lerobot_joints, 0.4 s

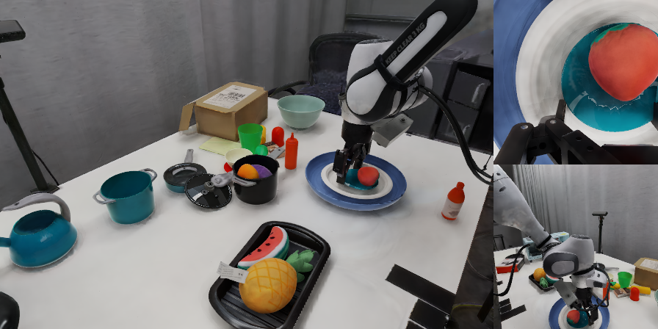R joints -5 31 -8 -117 8 147 -14, 581 -134 17, 0 1 -100, 7 100 1, 82. Camera 315 577 500, 57 -63 -53, -75 -66 -2
{"j1.pos": -4.7, "j2.pos": 30.6, "j3.pos": -8.2, "j4.pos": -116.8, "j5.pos": 7.9, "j6.pos": 147.5, "j7.pos": -14.2, "grip.pos": 94}

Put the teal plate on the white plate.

{"j1.pos": -4.5, "j2.pos": 30.8, "j3.pos": -8.3, "j4.pos": -116.8, "j5.pos": 7.7, "j6.pos": 148.1, "j7.pos": -13.9, "grip.pos": 100}
